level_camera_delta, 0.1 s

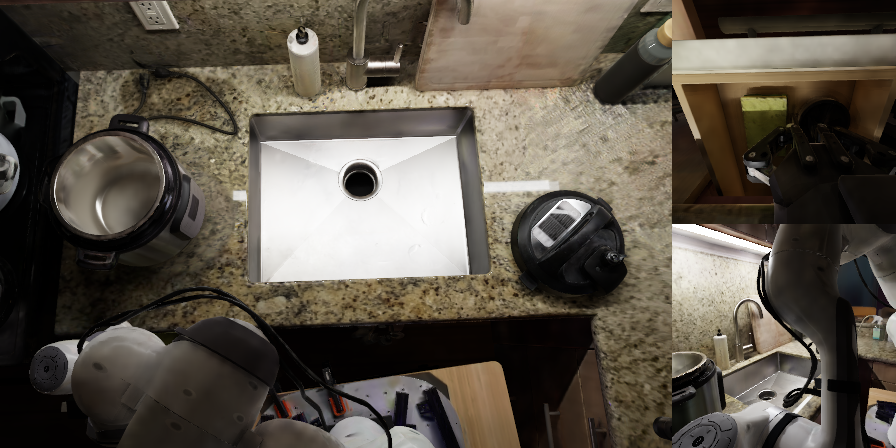R -449 1104 -54, 0 100 0, -100 0 -3, 21. Camera 989, 0 97 23, 100 0 0

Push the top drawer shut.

R502496500500500500499
